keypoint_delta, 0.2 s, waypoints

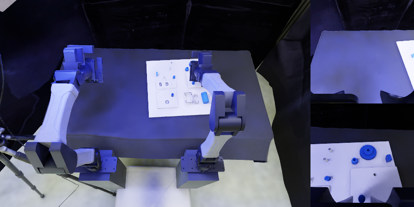R 220 834 604, 0 70 71, 100 -1 1, 35. L -277 690 500, 0 67 74, 100 2 -2, 73. Camera 917, 0 88 47, 100 0 0

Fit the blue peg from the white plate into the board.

R500521507495515485504516485 L500500500500501500500501500
